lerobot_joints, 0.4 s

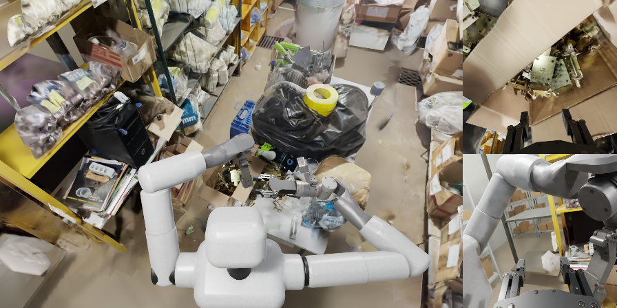R joints 97 86 -100 -126 101 0 51, 275 -62 345, -2 99 15, 99 4 -17, 48. L joints -136 5 127 -84 -31 -5 -69, 469 20 175, 29 10 -95, -39 92 -2, 48. Camera -159 11 1185, 56 2 -83, 1 -100 -1
{"right_j1.pos": 97.3, "right_j2.pos": 85.6, "right_j3.pos": -99.9, "right_j4.pos": -126.0, "right_j5.pos": 101.2, "right_j6.pos": -0.4, "right_j7.pos": 51.4, "right_grip.pos": 67, "left_j1.pos": -135.8, "left_j2.pos": 4.8, "left_j3.pos": 127.3, "left_j4.pos": -83.8, "left_j5.pos": -31.0, "left_j6.pos": -5.0, "left_j7.pos": -69.3, "left_grip.pos": 66}

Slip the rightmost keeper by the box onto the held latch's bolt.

{"done": true}
